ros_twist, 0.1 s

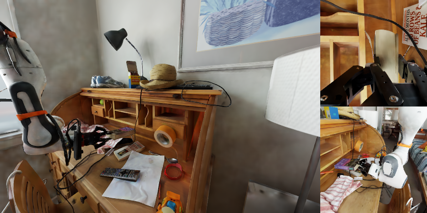R 603 21 126, 94 -31 -12, -12 3 -99, 31. Camera 318 -598 435, 77 61 -19, 62 -79 1

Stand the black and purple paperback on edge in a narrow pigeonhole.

twist: {linear: {x: -0.018, y: -0.004, z: 0.042}, angular: {x: 0.03, y: -0.04, z: -0.06}}
gripper: {position: 0.001}
